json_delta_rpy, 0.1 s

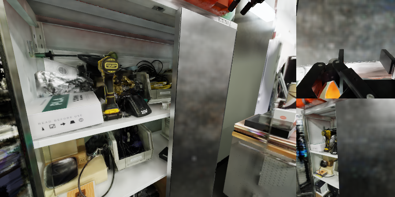R 552 -125 719, 75 -11 -66, 16 99 2, 60. Camera 265 396 490, 86 -46 -21, -47 -88 1

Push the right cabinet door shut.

{"arm": {"rotation": {"roll": -0.1, "pitch": 0.1, "yaw": 0.2}, "grip": 0.68}}
